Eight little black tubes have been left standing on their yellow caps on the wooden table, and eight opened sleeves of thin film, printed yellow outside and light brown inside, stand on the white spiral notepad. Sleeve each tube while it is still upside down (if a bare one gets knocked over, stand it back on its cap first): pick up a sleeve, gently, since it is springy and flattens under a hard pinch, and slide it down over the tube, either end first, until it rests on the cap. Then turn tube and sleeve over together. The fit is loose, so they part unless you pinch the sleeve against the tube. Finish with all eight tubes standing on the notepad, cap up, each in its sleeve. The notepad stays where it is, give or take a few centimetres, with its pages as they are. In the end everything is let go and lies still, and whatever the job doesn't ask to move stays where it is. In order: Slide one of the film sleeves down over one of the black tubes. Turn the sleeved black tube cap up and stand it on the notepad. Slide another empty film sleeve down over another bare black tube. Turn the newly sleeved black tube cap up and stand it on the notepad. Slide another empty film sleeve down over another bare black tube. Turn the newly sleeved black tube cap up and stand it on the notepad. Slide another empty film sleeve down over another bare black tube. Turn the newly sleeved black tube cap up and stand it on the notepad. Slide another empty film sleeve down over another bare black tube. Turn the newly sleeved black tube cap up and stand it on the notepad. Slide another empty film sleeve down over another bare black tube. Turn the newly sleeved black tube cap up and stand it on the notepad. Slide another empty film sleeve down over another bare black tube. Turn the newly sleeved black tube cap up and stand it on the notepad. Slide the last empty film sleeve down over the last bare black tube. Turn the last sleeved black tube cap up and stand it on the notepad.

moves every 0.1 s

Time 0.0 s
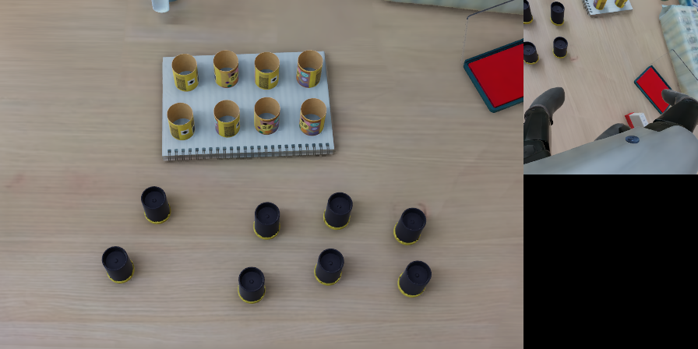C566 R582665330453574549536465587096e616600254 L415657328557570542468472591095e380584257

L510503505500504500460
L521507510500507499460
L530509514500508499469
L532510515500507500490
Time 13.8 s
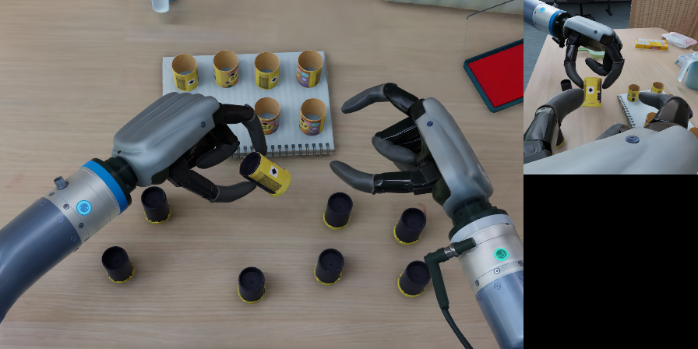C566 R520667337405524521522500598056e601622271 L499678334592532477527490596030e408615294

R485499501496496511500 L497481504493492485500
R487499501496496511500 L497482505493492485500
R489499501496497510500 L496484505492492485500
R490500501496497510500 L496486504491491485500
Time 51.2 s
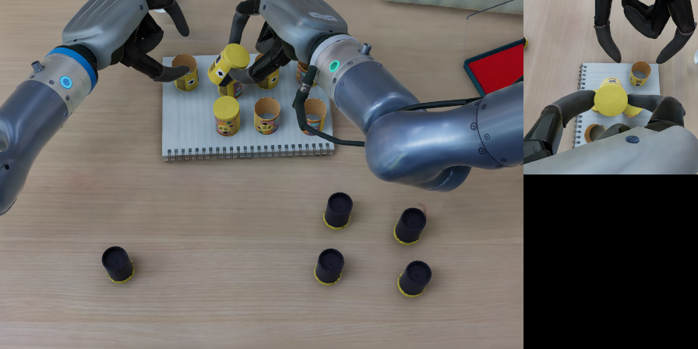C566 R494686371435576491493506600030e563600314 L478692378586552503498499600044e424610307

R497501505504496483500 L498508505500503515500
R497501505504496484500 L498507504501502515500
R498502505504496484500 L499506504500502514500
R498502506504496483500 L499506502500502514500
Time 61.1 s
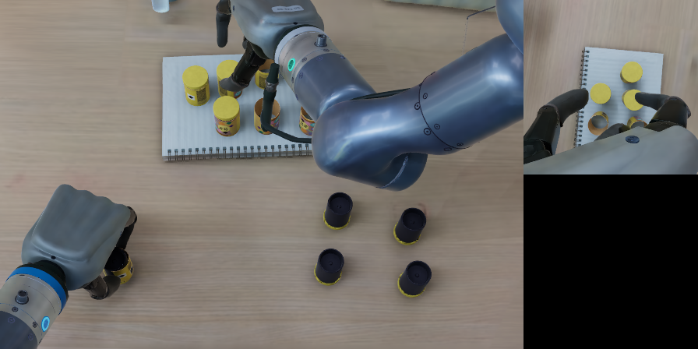C566 R492683369456590493488502599047e552590316 L461704317538592494517500599030e421616301

R517486482498502511500e538499500 L504468504498498490500e482478507
R517488481497503511500 L504465506499498490500e481477505
R518488481498503510500 L509468506498497488500
R519489479497503511500 L513468509498497487500
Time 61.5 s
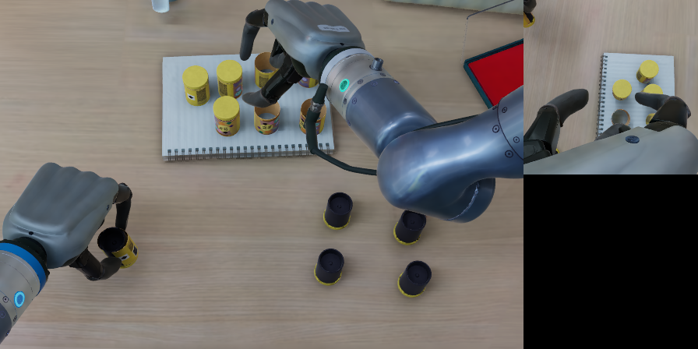C566 R498679362444582492491503600047e564590316 L463693319551586492514501599030e415609303

R517491483498502509500 L513473509499498490500
R517491483498502510500 L516476510498498489500
R517490480497503512500 L521475512497497487500
R515494484497503509500 L517481511498498491500
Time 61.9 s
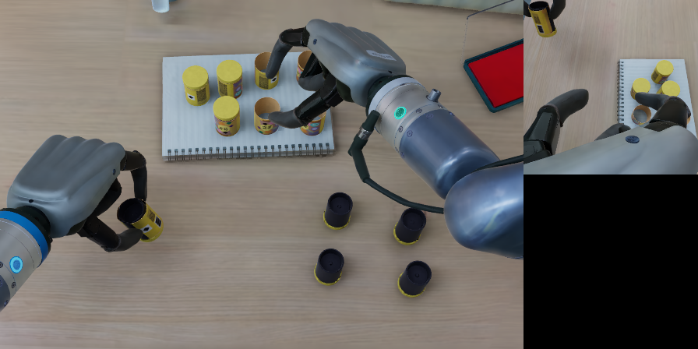C566 R505675353430571491494507600047e578592312 L470682323566575492510502600030e413601306

R514493485498502510500 L519484511498498489500
R515490483498503513500 L523483514497497486500
R513495488498502508500 L517487511499498491500
R509495489498502509500 L516488511498498491500
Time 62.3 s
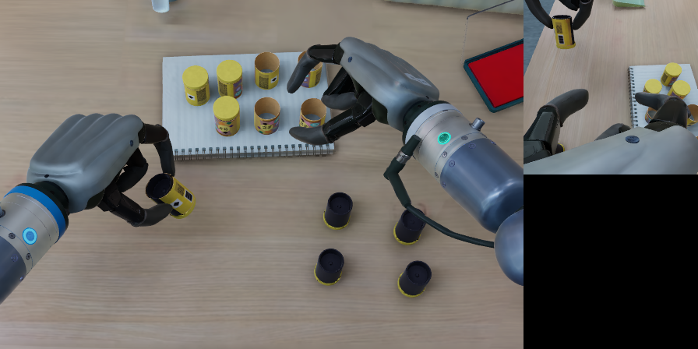C566 R510673348422562492496509600047e586594307 L477676327576565492507504600030e413598307

R509492487497503513500 L520486512497496486500
R512494485496504514500 L522484514498496484500
R509493487497503514500 L519487511497497484500
R506494489497503514500 L516489510496497484500
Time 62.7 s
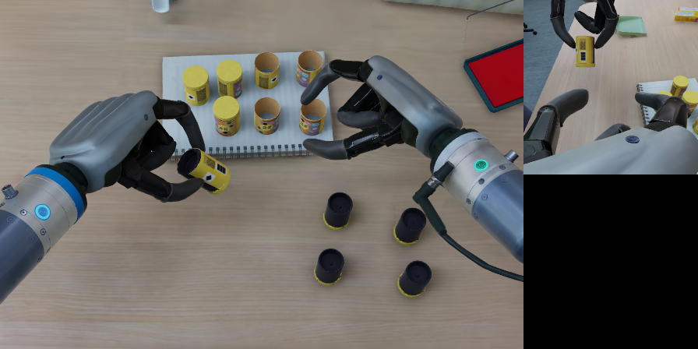C566 R513669342409541493499514599047e595599300 L486671332590543494502509600030e412598307

R504495490496504515500 L514490509497496484500
R501495492496504515500e511518482 L512492507497496485500
R500496493497503514500 L511493505497497484500
R497496495497503515500 L509494505497497484500e493515489
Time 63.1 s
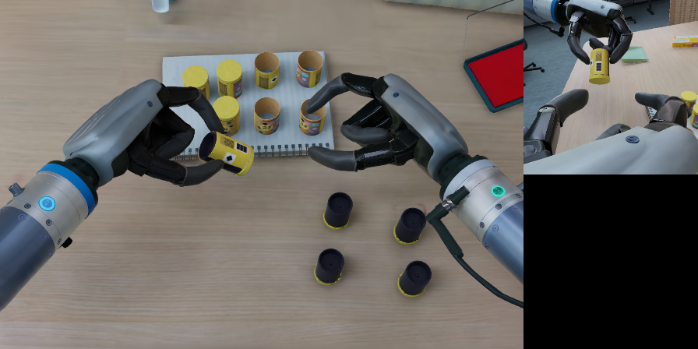C566 R514667339402520496500520598048e598605293 L490668335598521497499515599030e411602304

R496497496497503515500 L508495504497496484500
R495497497497504515500 L507496504497496484500
R495497498497504515500 L506496503497497484500
R494497499497504515500 L505497503497497484500
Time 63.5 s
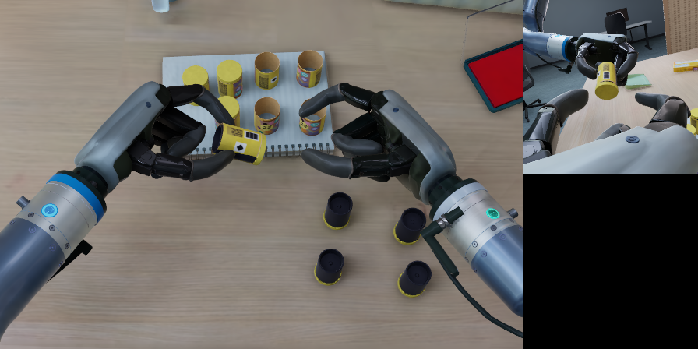C566 R512666338400498501501526597048e597613289 L493666336600497503498521598030e410610299

R494497499497503515500 L505497503497496485500
R494497499497503515500 L505497503497496485500
R494498500497504514500 L505496503497496484500
R496499500498503508500 L505496503497496484500
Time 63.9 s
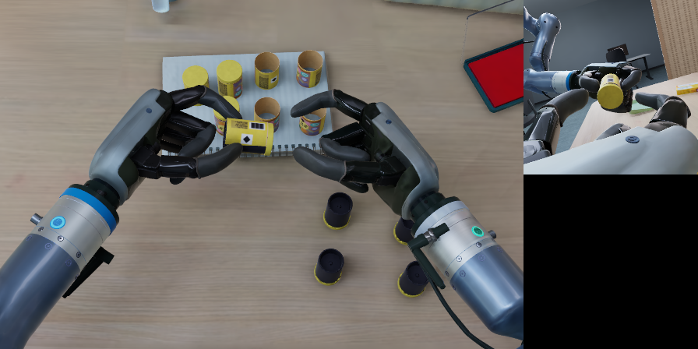C566 R510666337403479506500530595048e594620286 L495665337596475509498527596030e411617295

L505496502497496484500
R501499501 L503497502499498491500
R500499501
L499498502
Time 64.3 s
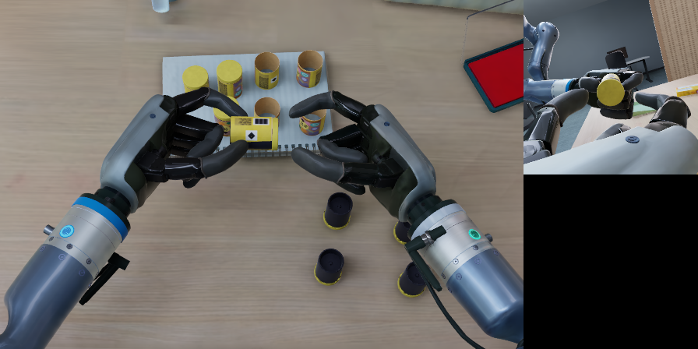C566 R510666337403478507500530595048e593621285 L496665337593465512499529596030e413621293

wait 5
R494500501500499500500
R488500503500498499500
R483501502
R483501500
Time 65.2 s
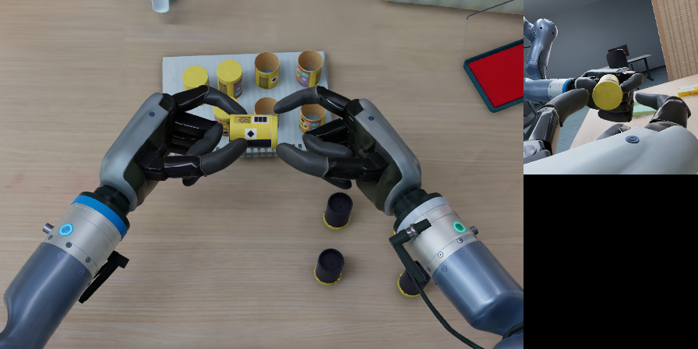C566 R506665338402479506499530595048e592621287 L496665337593465512499529596030e413621293

R487500499
R493500500
R497500500500500500475
R498501499500500500475
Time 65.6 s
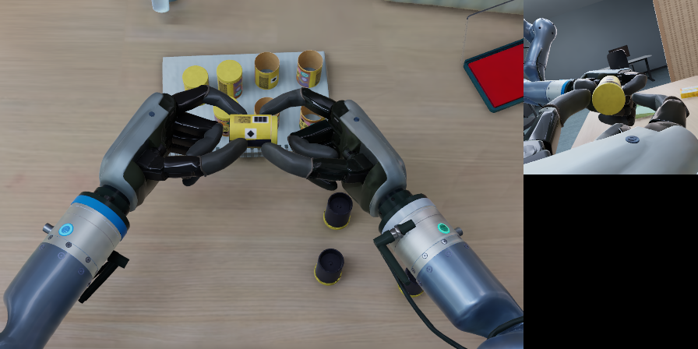C566 R502665338403478505499530595042e590623287 L496665337593465512499529596030e413621293

R499501500500500500487
hold
L501500499500500500526
L501500499500500500526
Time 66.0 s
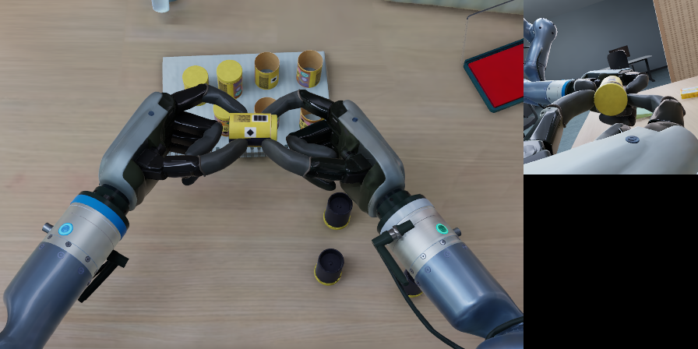C566 R502665338403478505499530595030e589623287 L496664338593465512498528596039e413621293

L500500499500500500513
hold
R507500500 L496501500
R514500500 L493501500
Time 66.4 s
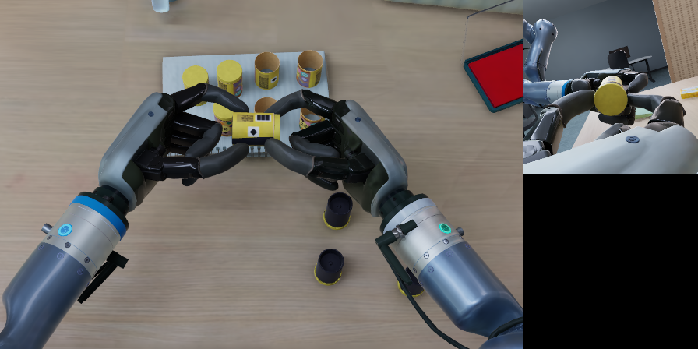C566 R503665338403478505498530595030e590623287 L496664337593464512499528596044e413621293

R503509508503498493500 L483501500500500500508
R486517517505496486500 L476502500500500500508
R483512515503496490500 L479502500500500501506
R483512514503496490500 L482501499
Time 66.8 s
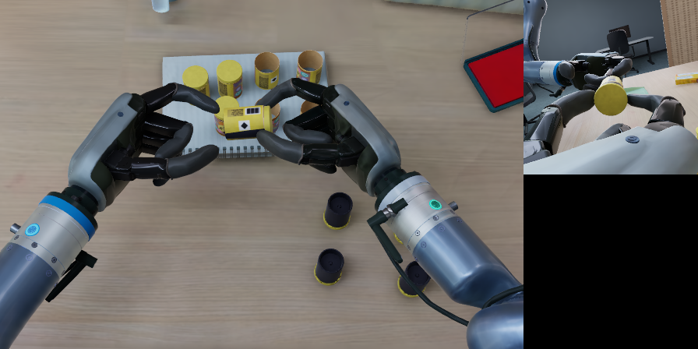C566 R501670343401490501498526596030e588621291 L488665338593464512499529596048e409618292

R481518518505495486500 L480501499
R485512513504497491500 L485502500
R485512513504497490500 L487502500
R481517516505495485500 L485501499
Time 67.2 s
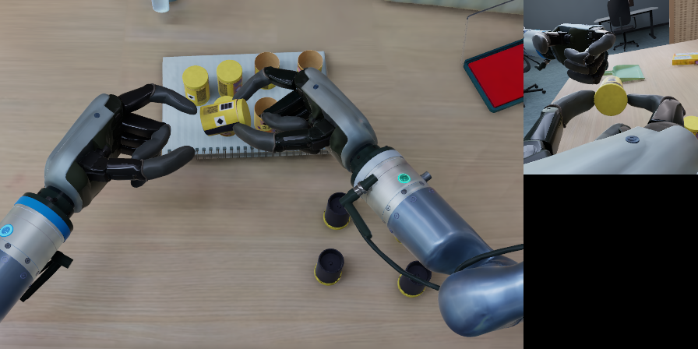C566 R495676348400508495497521598030e582620296 L483665337593464511499529596048e406616291

R479516519506494484500 L483502500
R481516517505494484500 L486501500
R483513514505494483500 L488501500
R485510512506495484500 L489501500
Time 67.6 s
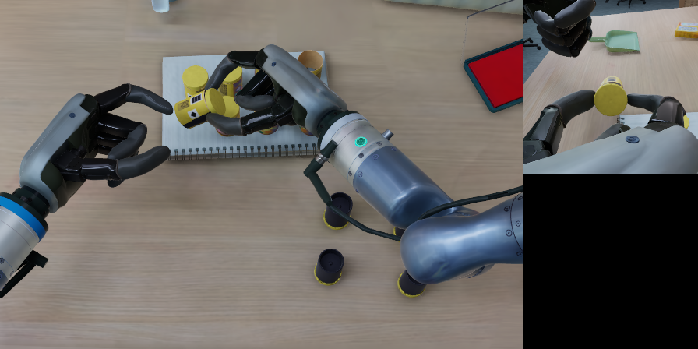C566 R487683355406533489493514599030e574617303 L477665337593464512499529596048e404615290

R488508511506495484500 L491501499
R489508510505494484500 L492501500
R490506508505494484500 L492501500
R492505508506495484500 L493500500
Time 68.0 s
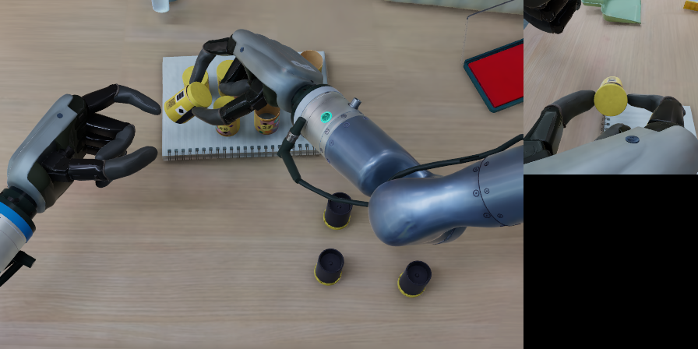C566 R483687360420558485487507599030e566611309 L474665337593464512499529596048e403614290

R493504506505495484500 L493501500
R494504504505494483500 L493501500
R494503503505494484500 L492501499500500500500
R495503503506494484500 L493500499
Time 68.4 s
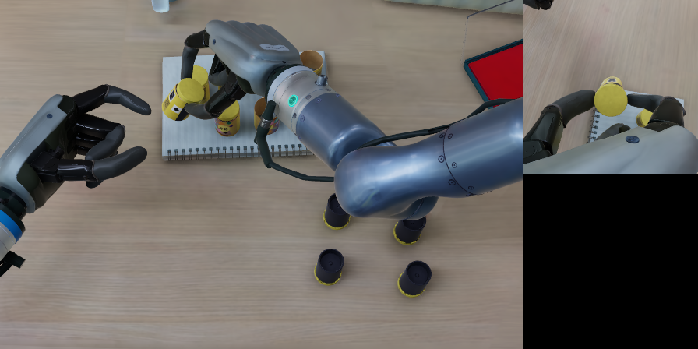C566 R481689362438577485479503598030e558604313 L471665337593464512499529596048e402613289

R496503502506494483500 L495501500
R496502503506495483500 L498501500
R495502503505495484500
R495502503505494484500
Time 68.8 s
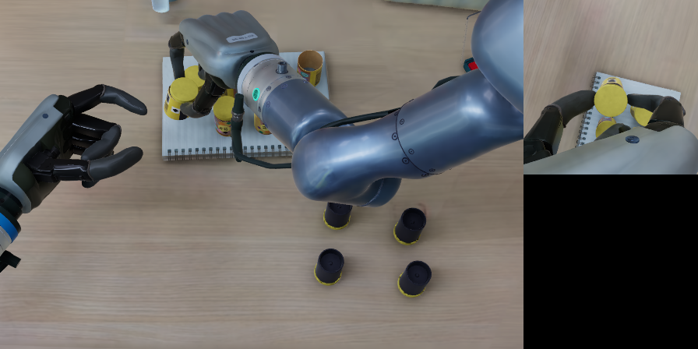C566 R479690363457589487473501596030e549598315 L470665337593464511499529596048e402613289

R496502503506494483500
R496503503506494483500
R497502501503497491500
hold
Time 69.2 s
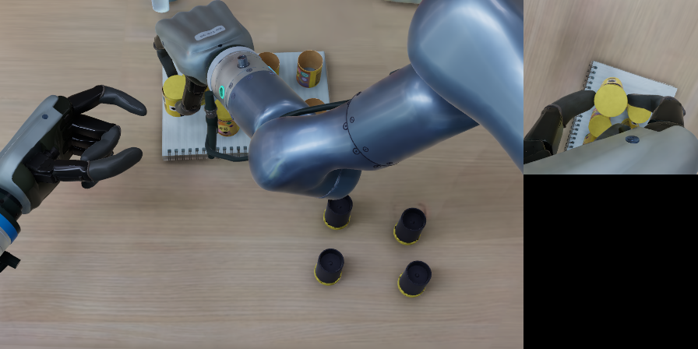C566 R478691364477597491466500594030e538594314 L470665337593464512499529596048e402613289

hold
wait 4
R499506500501500498500
R499512501501500497500
R498522500
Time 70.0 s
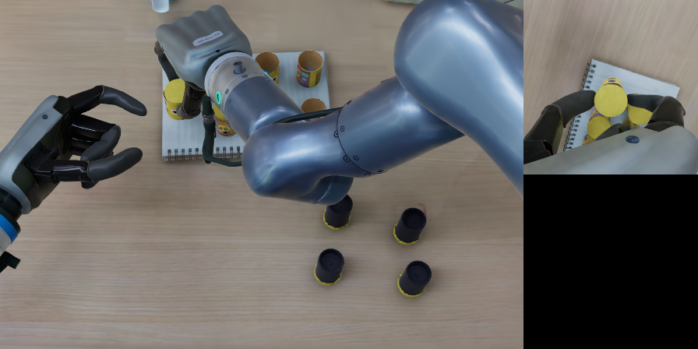C566 R478694365479598493466500594030e537597312 L470665337593464512499529596048e402613289

R500529500
R500528497
R500522498
R500513500
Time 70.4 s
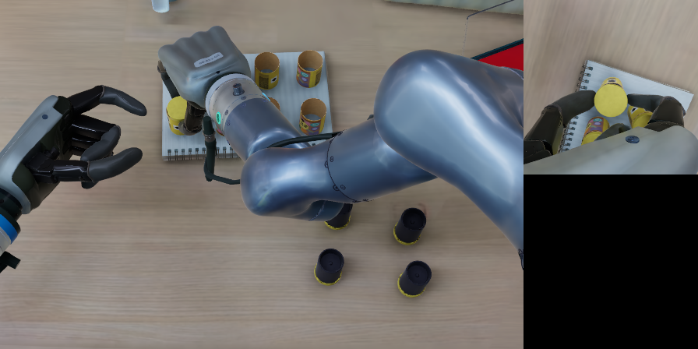C566 R477704364480598492466500594030e535605309 L470665337593464512499529596048e402613289

R501508500
R500503500
R500503498
R501502497500500499523
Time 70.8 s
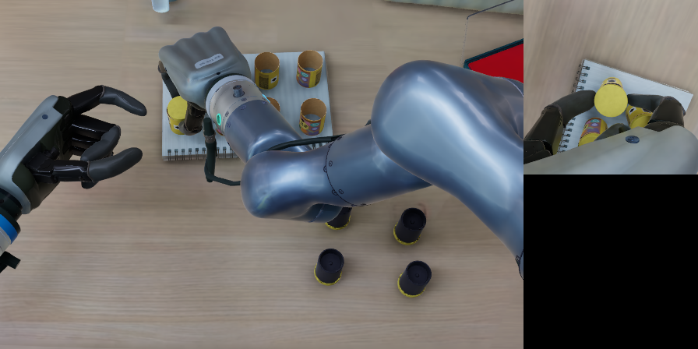C566 R477704365480598493467499594031e535607308 L470665337593464512499529596048e402613289

R501502497500500499523
R500502498499500500512
R499500500500499500505
R500496500
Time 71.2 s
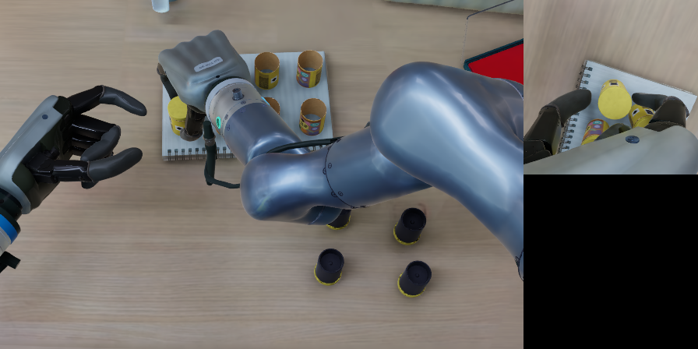C566 R477705364480598493466500594041e535606309 L470665337593464512499529596048e402613289

R501492500
R500482501
R499475501
R509476503500501501505
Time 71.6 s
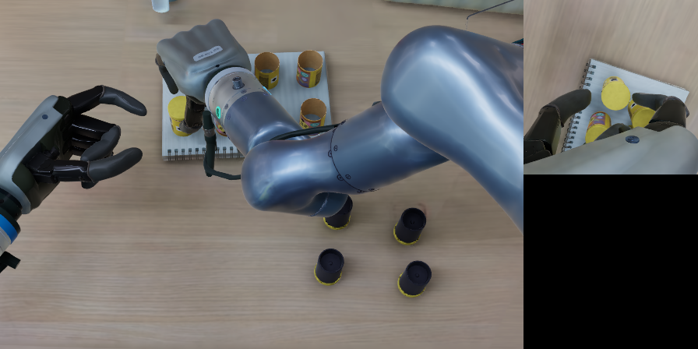C566 R478699364481598493466500594041e536601311 L470665337593464512499529596048e402613289

R520482503500501501505
R529491503500500500505
R531496502
R529499502
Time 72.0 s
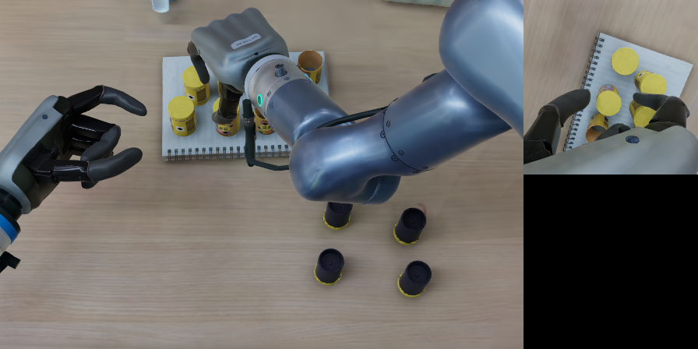C566 R489695365480598492466500594043e545595315 L470665337593464512499529596048e402613289

R526499502
R522500502e522500502
R519501502500500501500e520501501
R514501501
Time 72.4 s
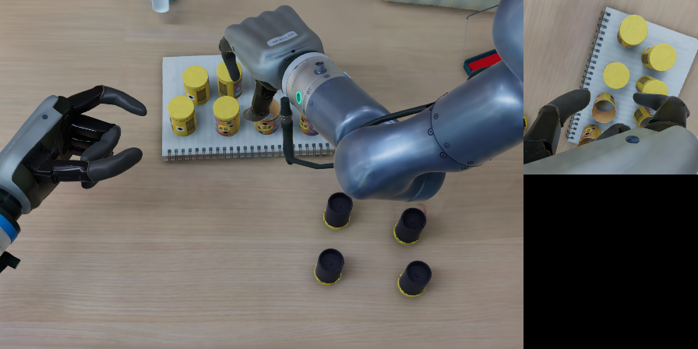C566 R497695365479597493466500594043e552595316 L470665337593464512499529596049e402613289

R514502500
R511503500
R510503501
R508503501
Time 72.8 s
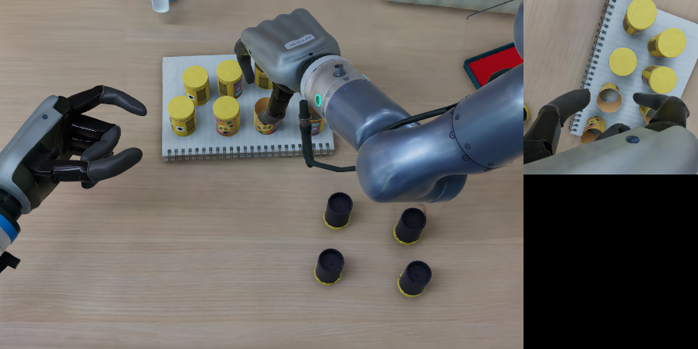C566 R501696365479597492466500594043e556596315 L470665337593464512499529596049e402613289

R507504501
R505504501499500501500
R504505500
R504506500
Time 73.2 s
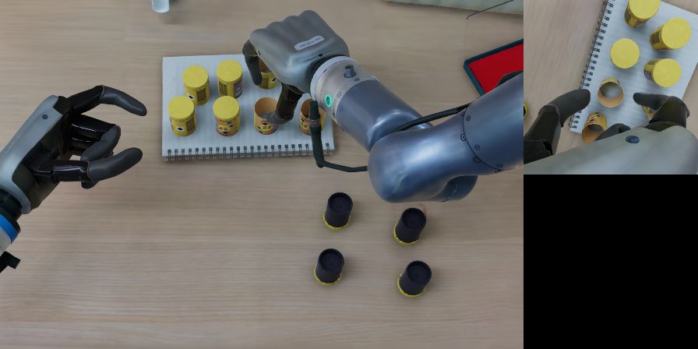C566 R503697366478597492466500594043e557597315 L470665337593464512499529596049e402613289

R503506500
R502506499
R501506500
R500505500
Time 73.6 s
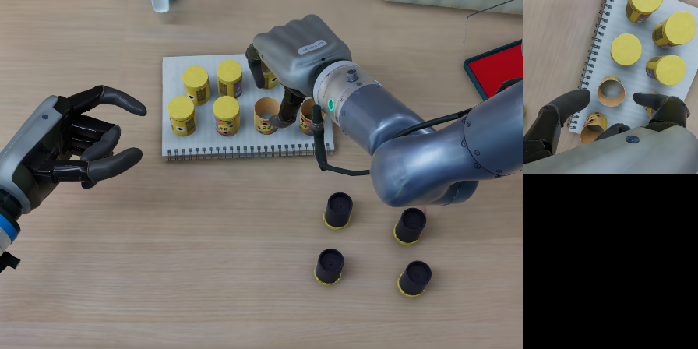C566 R504700366478597492466500594043e558599315 L470665337593464512499529596049e402613289

R500502499
hold
hold
hold
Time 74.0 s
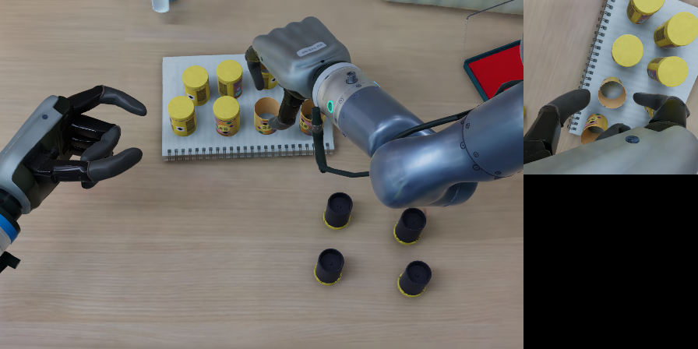C566 R503700365478597491466501594043e557599315 L470665337593464512499529596049e402613289

hold
R500505501
R499511502
R499514500
R499514498
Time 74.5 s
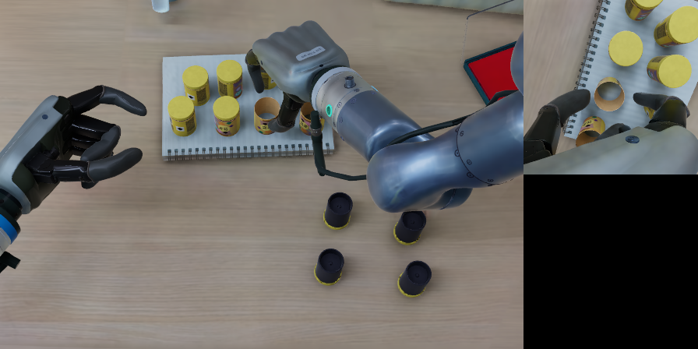C566 R503704366478597492466500594044e557603313 L470665337593464512499529596049e402613289

R499510499
R499507499
R500503500500500500483
R500502499500500500483
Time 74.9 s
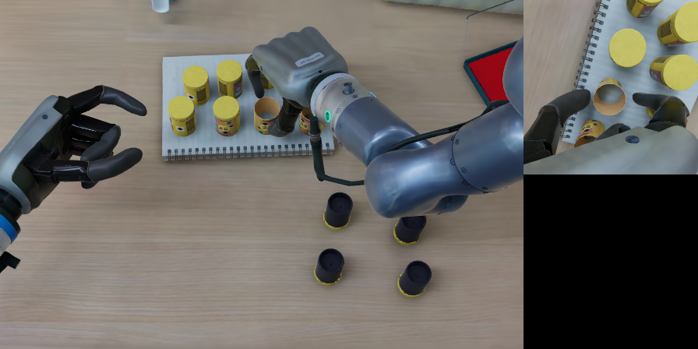C566 R503706366478597492466500594043e556605313 L470665337593464512499529596049e402613289

R500501499500500501491
hold
R500496500
R499492500
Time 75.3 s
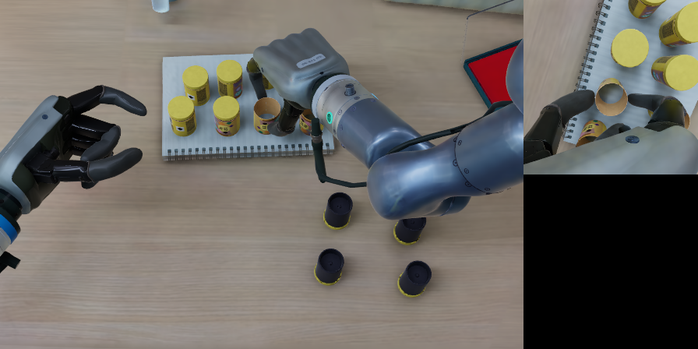C566 R504705366477597492466500594033e557604313 L470665337593464512499529596049e402613289

R499477501
R499464501
R504461496
R509465488
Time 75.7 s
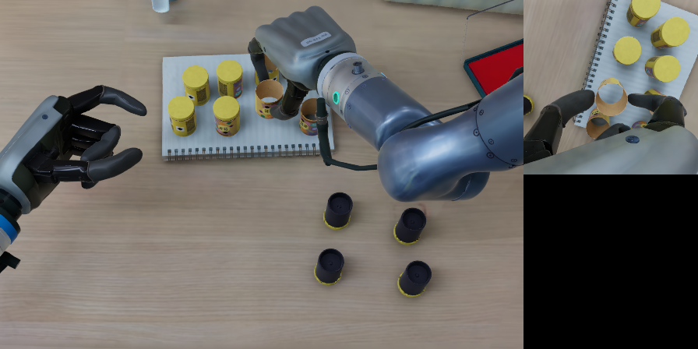C566 R505693364477597492466500594033e560594316 L470665337593464512499529596049e402613289

R515481477500499500500
R519492473
R514500481
R512500483
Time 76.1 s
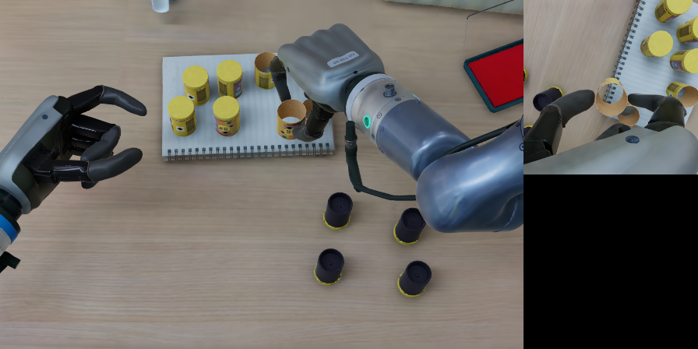C566 R510690355478597492465500594033e565590316 L470665337593464512499529596049e402613289

R515500478500499500500
R518502473
R516501477
R513500481500499501500
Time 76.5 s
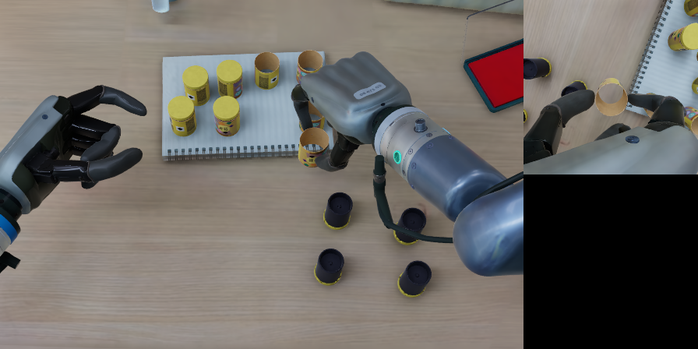C566 R517690346478597491464500593033e570591314 L470665337593464512499529596049e402613289

R512501482e516505495
R511500486500499500500
R509501487
R507501490500499500500
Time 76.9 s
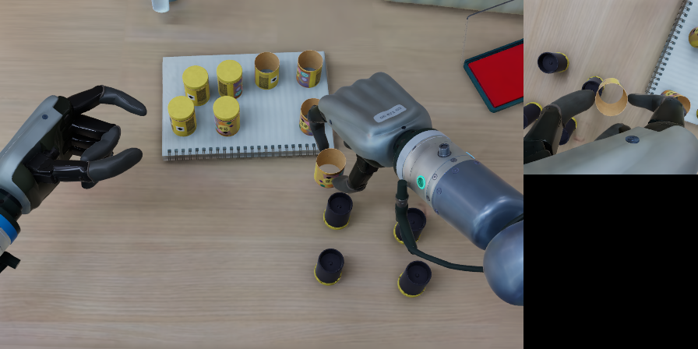C566 R521690340478597491462501593033e575592313 L470665337593464512499529596049e402613289

R506502490
R505502492500499501500
R505502493500498501500
R504503494
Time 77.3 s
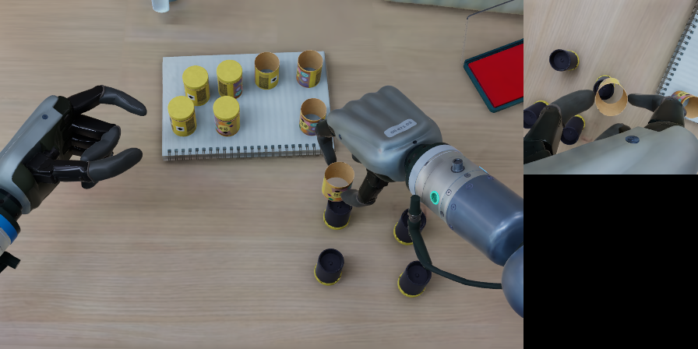C566 R523691337478597490461501592033e577594312 L470665337593464512499529596049e402613289

R503503496
R502504497501499500500
R502504497
R502505497
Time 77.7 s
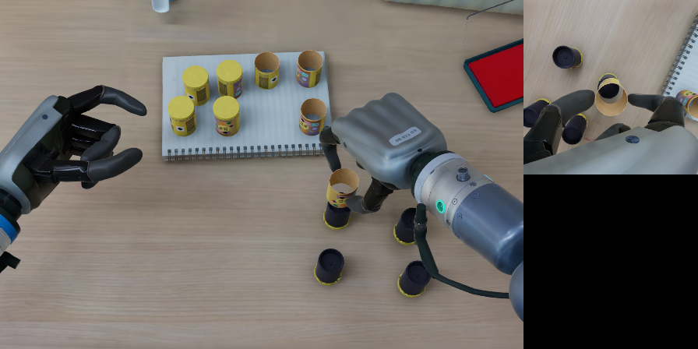C566 R524693336478597490460500592033e578595311 L470665337593464512499529596049e402613289

R501505497500499500500
R500505498
R500506499499499500500
R499504499
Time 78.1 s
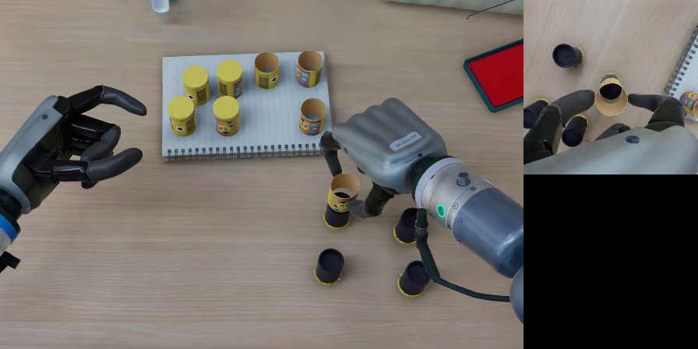C566 R524695335479597490459500591033e578597311 L470665337593464512499529596049e402613289

hold
hold
hold
R499503499501499501500
R500506498502499502500
